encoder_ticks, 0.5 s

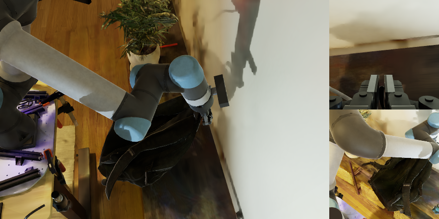R joints -209 -63 93 -137 -75 -17, 707 -160 633, 37 9 -92, -13 -98 -15, 5. Camera 469 -583 1333, 11 56 -82, 98 -20 0
-326,1331,3110,484,1196,1850,5

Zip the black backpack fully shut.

-377,1385,3087,533,1289,1918,0
